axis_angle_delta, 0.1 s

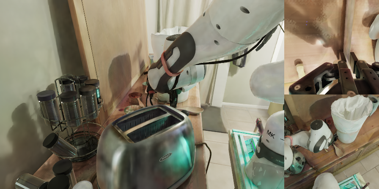R 360 -187 16, 3 -31 -95, 11 -94 31, 13. Camera 272 532 426, 28 -86 -43, -95 -30 -2

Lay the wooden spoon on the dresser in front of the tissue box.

position: -2.2 0.0 0.6; rotation: -0.97 -0.25 -0.03 2.6; gripper: 0.0
